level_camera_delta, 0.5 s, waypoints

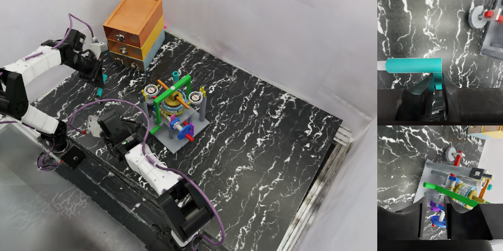R -181 919 558, -20 65 74, 24 -70 68, 30. L -335 981 796, 52 82 23, 79 -36 -50, 12. Camera 1105, 1 85 53, 100 -1 0

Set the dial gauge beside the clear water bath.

R500500499500502500501 L634379514491489433488
